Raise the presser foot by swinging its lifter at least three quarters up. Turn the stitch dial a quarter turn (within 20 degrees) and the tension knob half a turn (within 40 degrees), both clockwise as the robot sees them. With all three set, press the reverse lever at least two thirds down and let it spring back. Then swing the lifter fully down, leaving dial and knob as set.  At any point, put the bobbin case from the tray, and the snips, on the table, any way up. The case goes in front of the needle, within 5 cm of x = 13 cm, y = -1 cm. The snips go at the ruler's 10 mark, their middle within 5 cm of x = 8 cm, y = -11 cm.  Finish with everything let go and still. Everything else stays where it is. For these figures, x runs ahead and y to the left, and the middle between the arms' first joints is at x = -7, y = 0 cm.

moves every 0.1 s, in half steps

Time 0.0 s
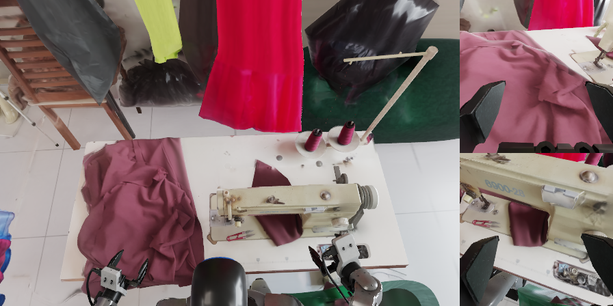C564 R566722292466559573591503540082e575716228 L427746286532526591595490470082e446755226

R506508498498502500493 L509502509500506500490
R512516499494504498493 L519502516502510502490
R516522499494504498500 L522504522502514502495
R516522499494504496500e494486479 L524502524502514504500e489492491
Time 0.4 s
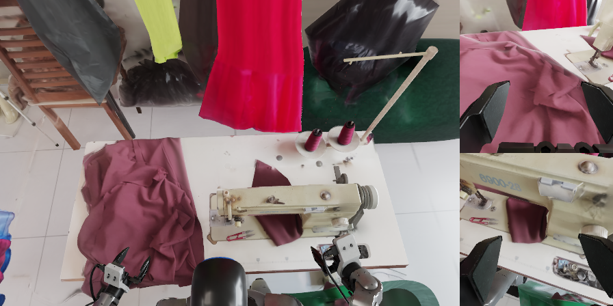C564 R567725292467561572592504539076e575716227 L429747288536526589593490465073e446755227

R518522499494504496500e492484479 L526502524502516504500e487488487
R516518501494504498500 L532500525504518500500
R508510503 L523498520506512498500
R512514499496502498493 L521498518504512500489
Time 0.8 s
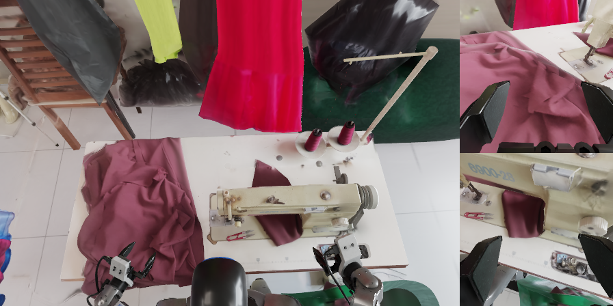C564 R570729292469565570593505536074e574714224 L433748292543527586590492457070e444754226

R516516499494504496493 L523498520504514502489e486494501
R518520497494504496500 L524500524504516502494e484492503
R518520499494504496500 L528500524504516500500
R518522499494504496500 L528500524504516500500
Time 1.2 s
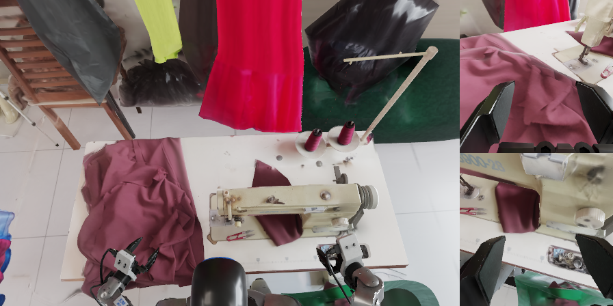C564 R572732291472568568594505534069e573714224 L437749296550527582586493450062e442753227

R518522497492506495500 L528498524504516500500
R514514499496504496500 L519498516504510502500
R514514499496504498493 L517500515502510502490
R516516499494504496493 L519502520502512504490
